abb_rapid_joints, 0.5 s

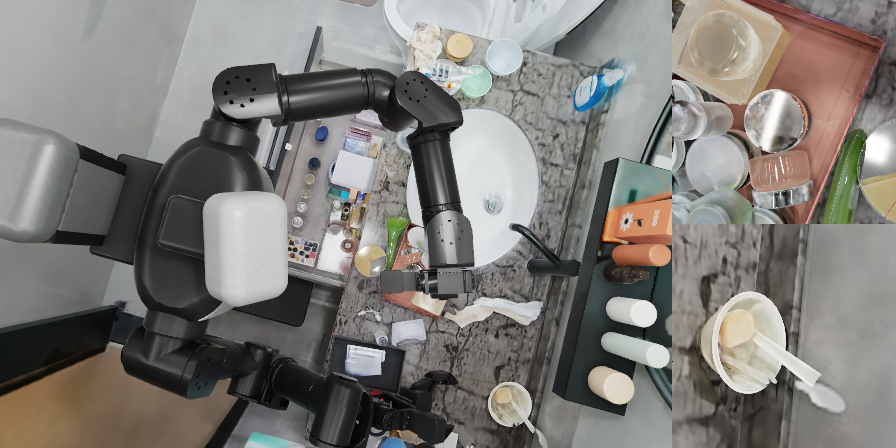R joints -20 -8 -1 -124 -1 82 12, 596 -244 556, 82 9 -56, 13 -99 2, 92. L joints -83 27 -85 -92 -19 -6 -91, 481 34 544, 12 5 -99, -29 96 1, 18. Camera 234 12 1630, -2 7 -100, 97 26 0
T_ROB_R: MoveAbsJ [-20.4,-8.0,-0.7,-124.3,-1.5,82.2,11.9], vmax, fine, tool0;
T_ROB_R: g_MoveTo 92.4;
T_ROB_L: MoveAbsJ [-82.8,26.6,-84.6,-92.4,-19.1,-6.2,-90.7], vmax, fine, tool0;
T_ROB_L: g_MoveTo 18.5;

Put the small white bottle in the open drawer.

T_ROB_L: MoveAbsJ [-85.7,47.5,-82.7,-124.2,-9.8,15.8,-94.4], vmax, fine, tool0;
T_ROB_L: g_MoveTo 5.7;
